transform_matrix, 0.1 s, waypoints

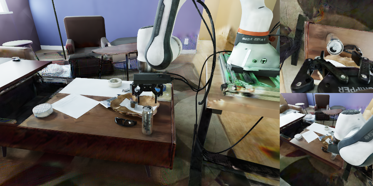R 400 234 191, -1 -1 -100, 95 31 -1, 78. Camera 198 890 621, 30 -82 -48, -94 -34 0
matrix: -0.312 0.950 -0.009 0.400 0.950 0.312 -0.008 0.234 -0.005 -0.011 -1.000 0.191; gripper: 0.078

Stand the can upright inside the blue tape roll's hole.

matrix: -0.313 0.950 -0.007 0.398 0.950 0.313 -0.004 0.235 -0.002 -0.008 -1.000 0.193
